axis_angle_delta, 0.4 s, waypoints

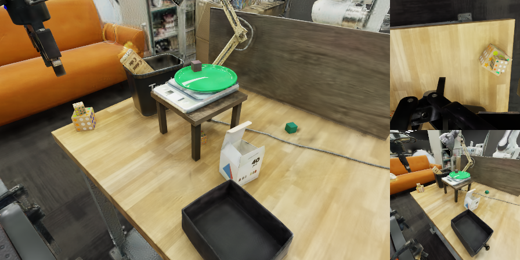R 399 238 228, 3 -5 -100, 15 99 -4, 88. Camera 204 -387 457, 60 52 -61, 64 -76 -1

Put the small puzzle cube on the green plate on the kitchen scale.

position: 4.0 5.7 -8.0; rotation: 0.33 0.25 -0.91 8.7
